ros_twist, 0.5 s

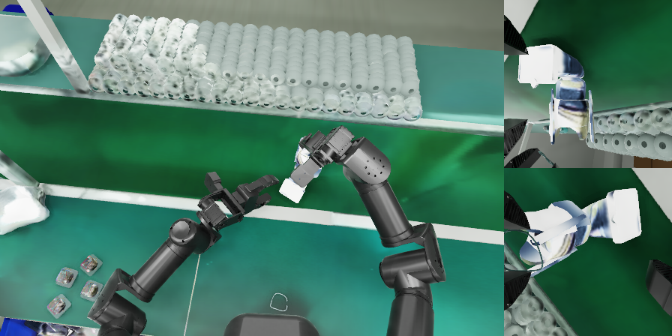R 643 -166 194, 48 5 -88, 58 74 36, 45. L 553 -48 116, 51 -75 -42, 33 -28 90, 69. Camera 79 24 1096, 49 0 -87, -1 -100 0

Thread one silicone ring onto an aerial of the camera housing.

right_twist: {linear: {x: 0.004, y: -0.011, z: -0.013}, angular: {x: -0.02, y: 0.01, z: 0.04}}
right_gripper: {position: 0.035}
left_twist: {linear: {x: 0.000, y: 0.000, z: 0.000}, angular: {x: 0.00, y: 0.00, z: 0.00}}
left_gripper: {position: 0.070}
